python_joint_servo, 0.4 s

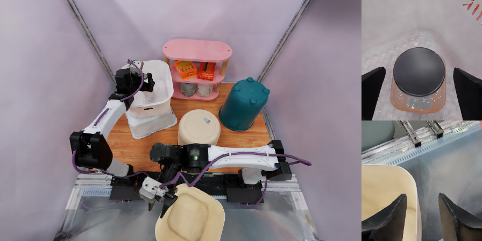R joints 88 92 86 -27 -64 -26, -132 97 317, -89 39 -24, 42 91 -7, 41. L joints -6 88 72 1 11 3, 483 226 286, 92 -28 -27, -29 -96 0, 85. Camera -112 11 859, 51 2 -86, 2 -100 -2
right.servo_j([1.538, 1.606, 1.505, -0.476, -1.122, -0.458])
right.gripper.move(0.041)
left.servo_j([-0.105, 1.535, 1.250, 0.014, 0.184, 0.047])
left.gripper.move(0.085)

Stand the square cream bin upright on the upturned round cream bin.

right.servo_j([1.538, 1.606, 1.507, -0.476, -1.122, -0.458])
right.gripper.move(0.040)
left.servo_j([-0.090, 1.450, 1.378, -0.205, 0.198, 0.055])
